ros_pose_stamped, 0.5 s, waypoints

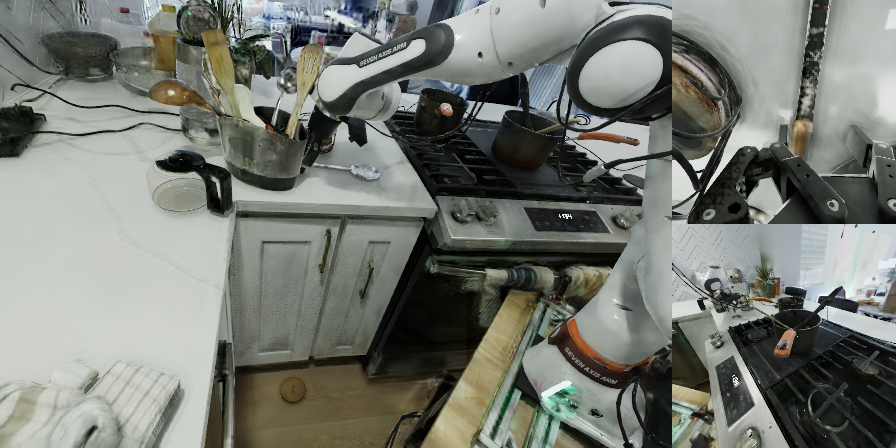R 745 52 13, 31 16 -94, -67 73 -10, 57. Camera 214 620 451, 43 -65 -63, -74 -65 16
pose: {position: {x: 0.7452, y: 0.0519, z: 0.0134}, orientation: {x: -0.366, y: 0.913, z: 0.018, w: 0.178}}
gripper: {position: 0.0566}

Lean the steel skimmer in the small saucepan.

pose: {position: {x: 0.7502, y: 0.0522, z: 0.0135}, orientation: {x: -0.361, y: 0.912, z: 0.019, w: 0.194}}
gripper: {position: 0.0000}
